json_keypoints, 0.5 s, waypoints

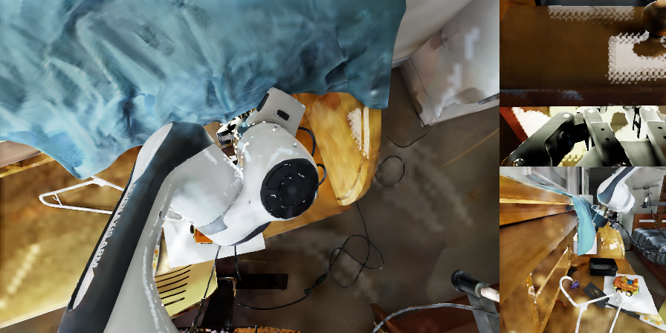R 712 -115 199, 48 15 -86, -31 95 0, 23. Camera 544 -123 773, 10 0 -99, 0 -100 0
{"arm": {"points": [654.1, -133.4, 302.2, 718.8, -135.3, 198.9, 705.6, -94.4, 198.8]}}

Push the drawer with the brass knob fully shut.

{"arm": {"points": [627.2, -141.4, 359.2, 691.0, -144.7, 255.1, 677.3, -102.1, 255.0]}}
